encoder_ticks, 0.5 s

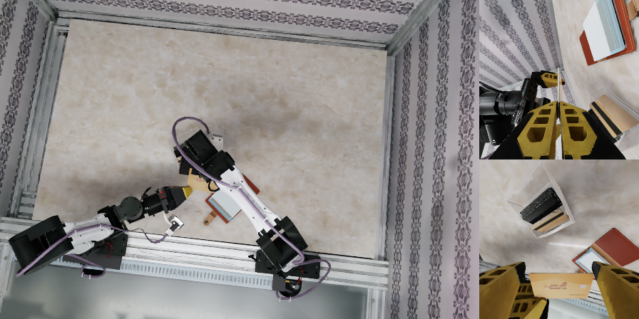R joints 44 101 83 -57 -9 47, 250 -16 131, 7 28 -96, -1 -96 -28, 92. L joints -52 76 7 60 6 107, 182 19 135, 48 -86 -16, 17 27 -95, 1. Camera 55 -150 1451, 18 2 -98, 11 -99 0
2548,3195,2992,1396,1946,2583,92,1455,2918,2131,2733,2119,3263,1

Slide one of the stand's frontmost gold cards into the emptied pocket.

2546,3197,2993,1388,1944,2577,93,1456,2917,2126,2725,2112,3266,0
